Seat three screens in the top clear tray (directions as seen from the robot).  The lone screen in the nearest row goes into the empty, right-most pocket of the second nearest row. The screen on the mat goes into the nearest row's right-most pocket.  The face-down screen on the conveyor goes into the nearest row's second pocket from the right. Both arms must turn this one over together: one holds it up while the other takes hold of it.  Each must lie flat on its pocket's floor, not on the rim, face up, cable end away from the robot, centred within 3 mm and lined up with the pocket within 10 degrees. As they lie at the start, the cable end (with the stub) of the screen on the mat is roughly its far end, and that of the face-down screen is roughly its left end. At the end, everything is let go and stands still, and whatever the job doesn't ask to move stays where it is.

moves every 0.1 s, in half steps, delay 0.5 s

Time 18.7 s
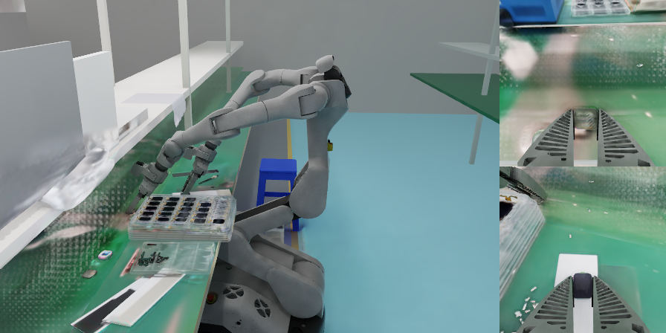C520 R424708723450586489479501598033e517598789 L372708678441581505509500600041e477589630 E500527

L502504502
L502504502
L502504502
R500496500 L502502502
R500492500 L502498502
R500480500 L502486502
R498470500 L502476500500500502500
R493460497 L504460497
R489456494500502500500 L505448497503498505500
R486454493500506500500 L510436498503498505500
R486454491498506502500 L513432495503498505500
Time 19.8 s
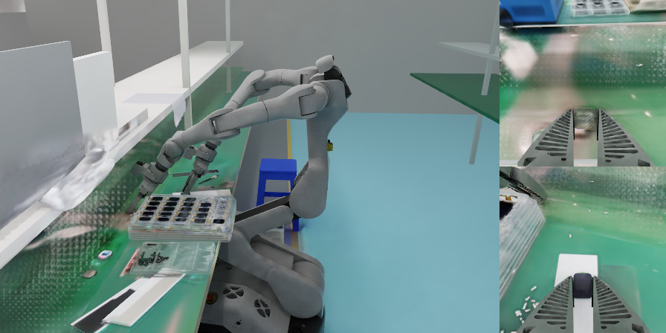C520 R425707723451586489479501598033e517598790 L372708678442581505510500600041e477589629 E500527

R487454486498506502500 L518428496503498505500
R485452489498506502500 L525428495502498508500
R477454480498508502500 L536434486502498508500
R474458473498510502500 L542438477504500507500
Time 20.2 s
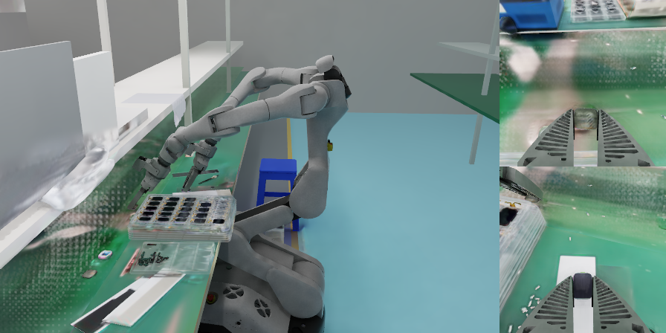C520 R425702724451587490481501598033e517595790 L375701678440580506510501599041e477585623 E500527

R463464459498512502500 L543452452503498505500
R454470448498512502500 L543464432
R453476440498512502500 L542474420501498504500
R457482440500514502500e460488429 L542474418
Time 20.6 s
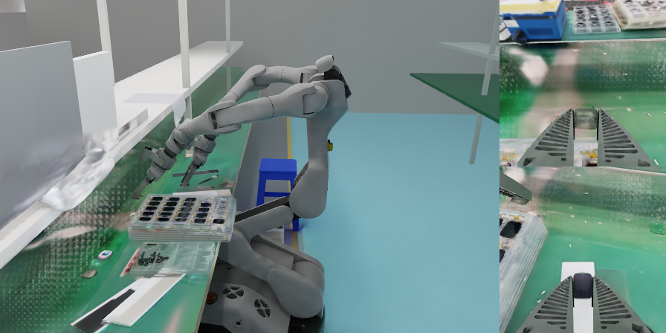C520 R424695723451587492485501599033e515593789 L381689677438578506510501599041e479580613 E500527

R458480437500514502500e462484424 L544476417
R452472438501512504500 L542476420
R461476451498510502500 L532482438
R473484461498506502500 L522488457
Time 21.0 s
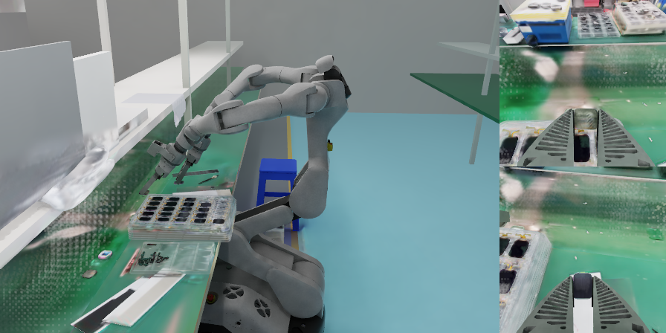C520 R417690716450587496494501600033e510592781 L391682669436576507511500599041e486576598 E500527

R487492478e491484475 L510492478
R495492485e494480489 L502496491
R490484492 L498496498
R490486492 L498496500
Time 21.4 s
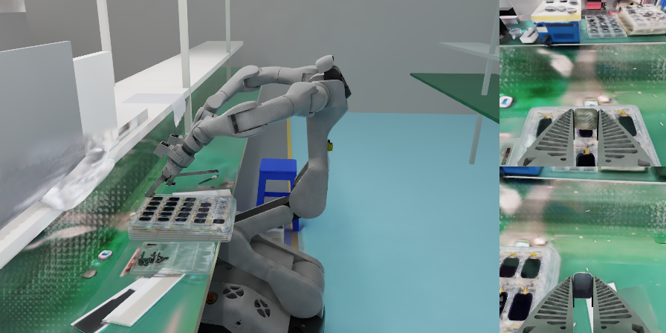C520 R410688706450587502503500600033e504591768 L400678654435575507510500599041e496574584 E500527

R494492493 L498496500
R494492493 L498496500
R497494495
R497496496
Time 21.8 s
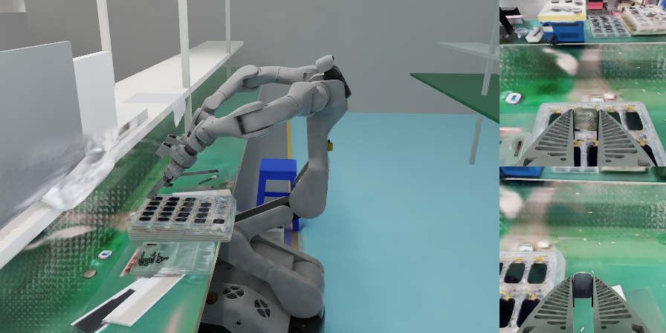C520 R409688703450587503505499600033e502590763 L403677650435575507510500600041e500574580 E500527

R497496496
hold
hold
hold
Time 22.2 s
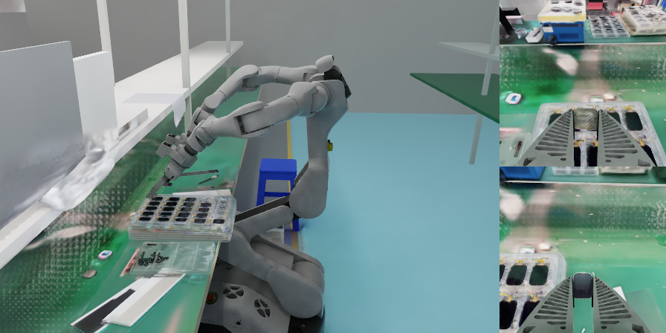C520 R408687703449586503505500600033e502589763 L403677650435575507510500599041e500574580 E500527

hold
B497501500
B492502500
B487503500
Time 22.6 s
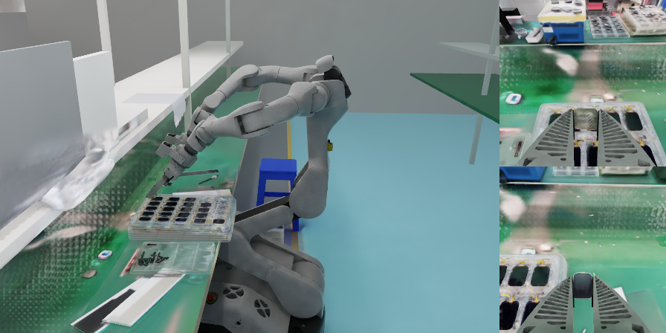C520 R408686702449586502505500600033e503589762 L403677650435575507510500599041e501574580 E500527

B483504500
B480504500
B478504500
B478504499
B477504499
B477505500
B478505500
B478505499
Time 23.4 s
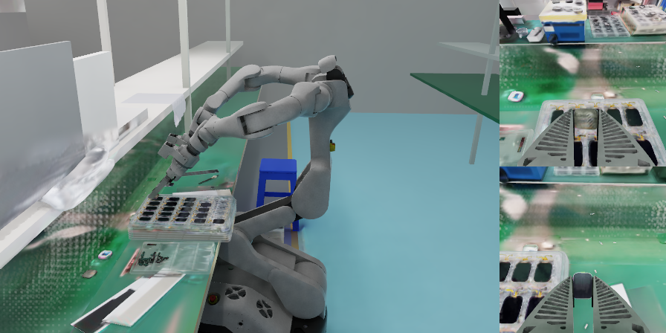C520 R410686701449586502505500600033e505589761 L405677649435575507510500599041e503574579 E500527

B478504500
B478504500
B478504499
B477504499
